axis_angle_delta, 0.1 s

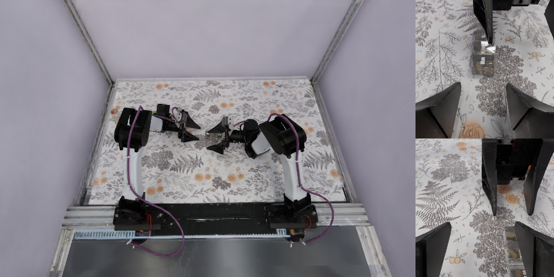R 326 17 67, 9 100 -3, 100 -9 0, 86. L 386 75 30, -9 -99 -10, -100 9 -1, 61. Camera -196 25 966, 51 0 -86, -1 -100 -1

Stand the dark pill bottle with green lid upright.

right position: 0.6 -2.5 0.2; rotation: 0.10 0.67 0.73 0.4; gripper: 8.7
left position: -0.1 0.0 0.4; rotation: 0.33 0.87 0.36 0.2; gripper: 6.2
